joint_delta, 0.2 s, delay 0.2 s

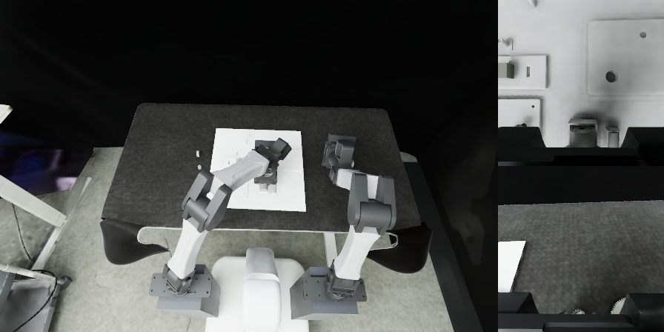R joints -6 113 59 21 0 0, 494 -295 30, 84 -7 -54, -9 -100 0, 33. L joints -39 125 99 -47 -16 -35, 365 -21 39, 39 3 -92, -2 -100 -4, 29. Camera -122 18 969, 52 2 -85, 3 -100 -1

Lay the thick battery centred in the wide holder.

R499512500511502500501 L501500495508500500489
